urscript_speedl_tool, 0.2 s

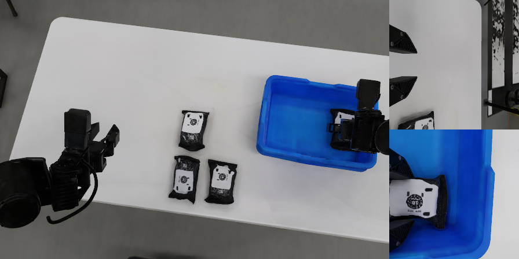R 439 1051 352, 16 93 33, 98 -11 -16, 60. L -225 900 302, 9 71 70, 99 0 -14, 36. Camera 1110, 0 95 32, 100 0 0

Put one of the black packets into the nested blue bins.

speedl(in_tool([0.004, 0.001, -0.002, 0.00, 0.00, 0.00]), a=5) # right
rq_move(206) # right
speedl(in_tool([0.000, 0.000, 0.000, 0.00, 0.00, 0.00]), a=5) # left
rq_move(166) # left
